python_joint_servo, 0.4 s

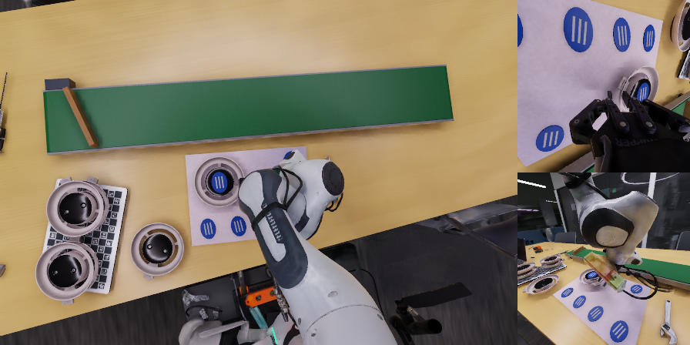R joints 20 8 -14 -140 50 142 -32, 471 123 32, 1 45 -89, 7 89 45, 32. Camera 459 171 893, 5 -10 -99, -8 -99 9
arm.servo_j([0.358, 0.145, -0.242, -2.449, 0.879, 2.476, -0.560])
arm.gripper.move(0.032)

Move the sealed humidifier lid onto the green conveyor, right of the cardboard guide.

arm.servo_j([0.360, 0.150, -0.236, -2.427, 0.889, 2.472, -0.559])
